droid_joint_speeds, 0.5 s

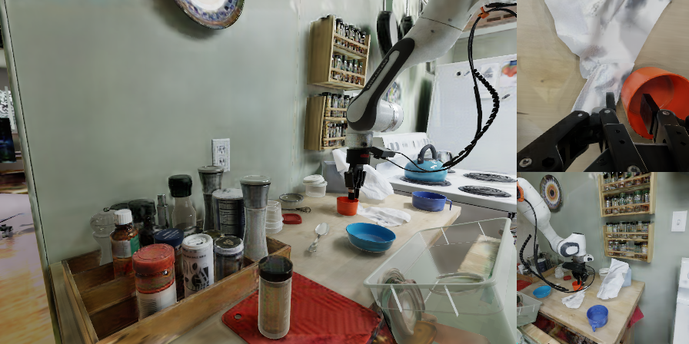R joints -1 10 -5 -141 12 148 -22, 468 -41 58, -4 10 -99, -8 99 10, 30. Camera 54 784 307, 73 -65 -19, -66 -75 1

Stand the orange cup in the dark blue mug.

[0.00, 0.00, 0.00, 0.00, 0.00, 0.00, 0.00, 0.66]
